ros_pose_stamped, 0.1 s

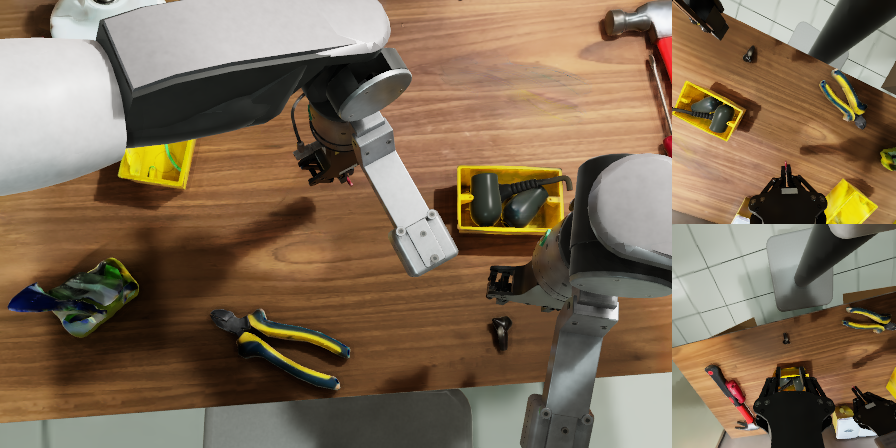R 261 -171 137, 1 0 -100, 17 99 0, 34. L 401 -1 74, 0 0 -100, -51 86 0, 1. Camera 153 -4 850, 24 1 -97, 2 -100 -1
right_pose: {position: {x: 0.2612, y: -0.1713, z: 0.1373}, orientation: {x: 0.084, y: 0.996, z: -0.001, w: 0.003}}
right_gripper: {position: 0.0338}
left_pose: {position: {x: 0.4007, y: -0.0013, z: 0.0738}, orientation: {x: -0.266, y: 0.964, z: 0.000, w: 0.001}}
left_gripper: {position: 0.0012}

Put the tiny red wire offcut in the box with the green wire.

right_pose: {position: {x: 0.2611, y: -0.1713, z: 0.1402}, orientation: {x: 0.084, y: 0.996, z: -0.002, w: 0.003}}
right_gripper: {position: 0.0349}
left_pose: {position: {x: 0.3997, y: -0.0020, z: 0.0816}, orientation: {x: -0.263, y: 0.965, z: 0.001, w: 0.002}}
left_gripper: {position: 0.0000}
